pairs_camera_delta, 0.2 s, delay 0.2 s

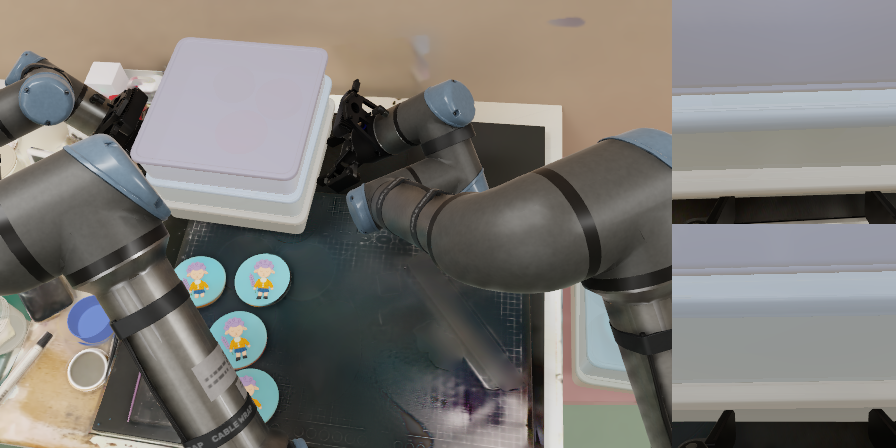R -24 -114 1183, -67 23 71, 20 -86 47, 87. L -298 -109 1205, 71 47 52, -21 86 -47, 87. Camera 987, -8 -50 -86

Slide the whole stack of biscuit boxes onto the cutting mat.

R: position x=-1 y=-4 z=-4 rotation rx=-0.1 ry=+0.1 rz=+0.1 grip=+1 | L: position x=+2 y=-4 z=-4 rotation rx=+0.0 ry=+0.0 rz=-0.1
